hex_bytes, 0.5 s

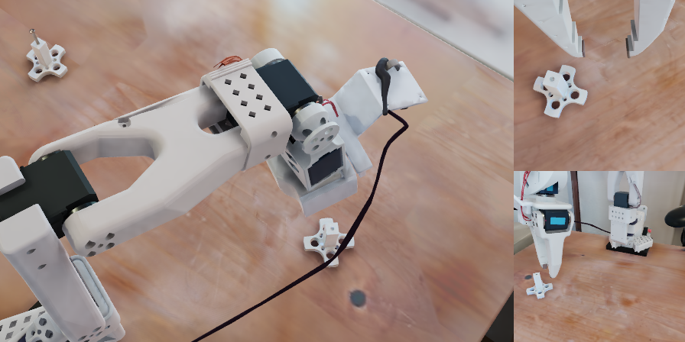R 40 488 237, 15 98 9, -41 -3 91, 24. Camera 553, 0 89 45, 100 0 0

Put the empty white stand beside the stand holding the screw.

79F73A813865926AAACAA
